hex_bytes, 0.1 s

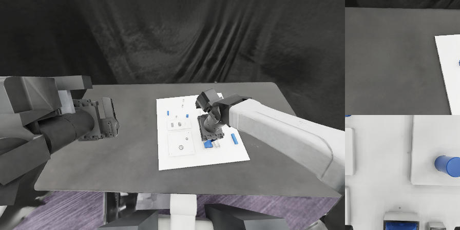R 134 511 192, -3 98 19, 99 0 11, 29. L -219 327 173, -3 68 73, 100 0 4, 73. Camera 547, -3 84 54, 100 4 0

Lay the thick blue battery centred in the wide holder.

7D380C7A17F57BB7F966B800800800800800800025
